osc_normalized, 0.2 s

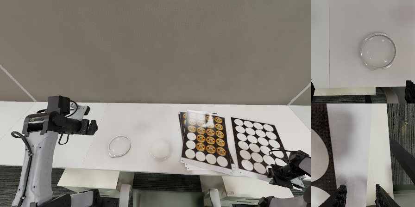R 155 -543 22, -2 1 -100, -98 21 2, 33. L 275 440 324, 48 -1 -88, -3 -100 0, 94. Camera -55 75 856, 69 5 -73, 4 -100 -2

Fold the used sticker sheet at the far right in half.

[-0.002, 0.000, -0.003, 0.000, 0.000, 0.000, 0.33, 0.000, 0.000, 0.000, 0.000, 0.000, 0.000, -1.00]
